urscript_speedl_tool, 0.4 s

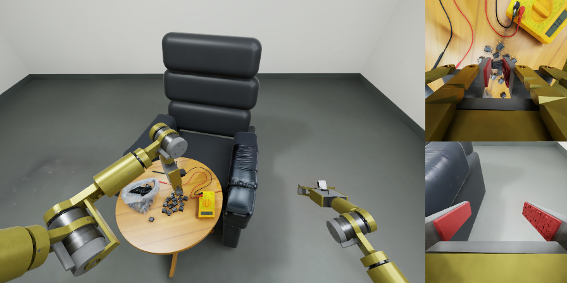R 432 784 509, 3 66 75, 100 -1 -3, 83. L -156 752 469, 1 100 5, 51 4 -86, 20. Base. Camera 839, 0 70 71, 100 0 0

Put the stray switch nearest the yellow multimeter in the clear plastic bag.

speedl(in_tool([0.000, 0.000, 0.000, 0.00, 0.00, 0.00]), a=5) # right
rq_move(0) # right
speedl(in_tool([-0.141, -0.186, -0.037, 0.03, 0.01, -1.06]), a=5) # left
rq_move(208) # left
set_base([0.000, 0.000, 0.000])
